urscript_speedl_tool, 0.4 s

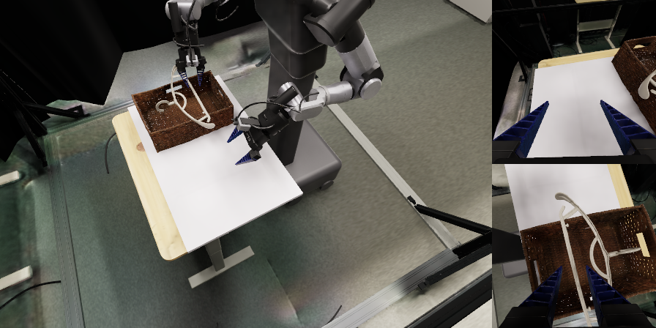R -223 861 952, 8 90 -44, -97 -4 -25, 48. L -47 863 603, -76 59 -26, -31 2 95, 103. Camera 1052, 0 84 54, 100 0 0

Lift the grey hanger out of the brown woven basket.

speedl(in_tool([0.017, -0.009, 0.015, 0.28, -0.16, -0.33]), a=5) # right
rq_move(161) # right
speedl(in_tool([0.000, 0.000, 0.000, 0.00, 0.00, 0.00]), a=5) # left
rq_move(0) # left
